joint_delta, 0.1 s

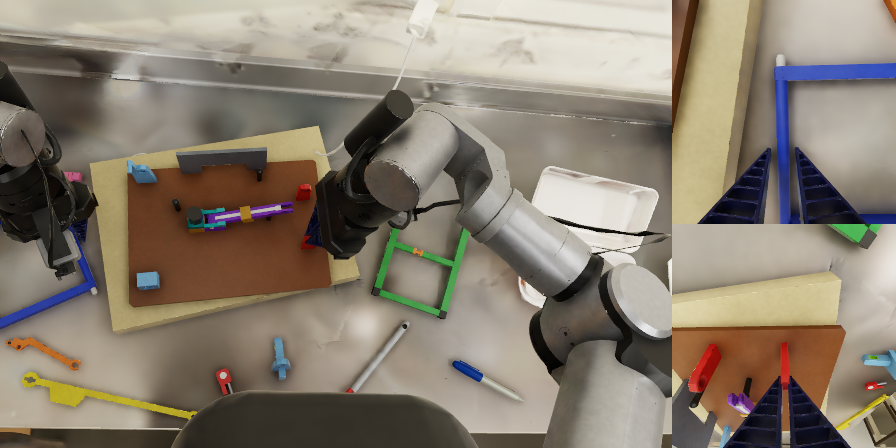R joints -68 -45 52 -89 -84 81 44, 391 -60 90, -4 26 -96, -99 -16 0, 8. L joints -63 60 -64 -66 94 80 -137, 389 305 16, -23 -12 -97, -47 88 0, 26. Camera 142 10 878, 32 -13 -94, 1 -99 14

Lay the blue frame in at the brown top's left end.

R500500500500500500500492 L500500500500500500500496
